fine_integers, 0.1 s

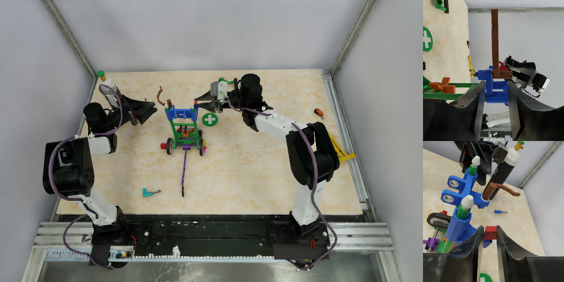R 396 34 240, 5 100 0, 90 -4 44, 15. L 405 201 209, 65 -76 0, -1 -1 100, 29. Camera -158 -46 946, 49 4 -87, 1 -100 -4
39555,3409,24029,-9998,-15241,-15680,1536,40503,20094,20883,15042,5464,5610,2924

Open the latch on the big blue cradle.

38790,3677,23599,-8414,-16872,-17407,1094,40502,20091,20892,15040,5457,5615,2932
